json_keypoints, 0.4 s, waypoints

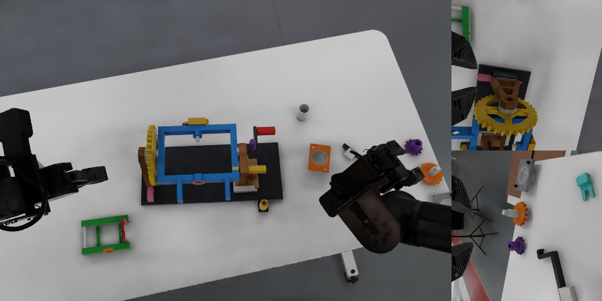R 418 -484 162, 24 -72 -65, 94 34 -4, 38. L 477 175 224, 31 -36 -88, 0 -93 38, 25. Camera 149 -28 1099, 36 -7 -93, -18 -98 0
{"right": {"points": [389.6, -397.1, 239.8, 391.0, -493.9, 163.2, 445.6, -473.9, 161.0]}, "left": {"points": [439.8, 218.1, 329.7, 476.6, 154.0, 232.6, 476.8, 195.3, 215.7]}}

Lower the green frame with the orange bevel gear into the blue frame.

{"right": {"points": [383.0, -455.6, 139.8, 377.8, -557.4, 70.2, 433.6, -544.1, 70.3]}, "left": {"points": [439.9, 218.2, 329.7, 476.5, 153.7, 232.7, 476.8, 195.7, 215.5]}}
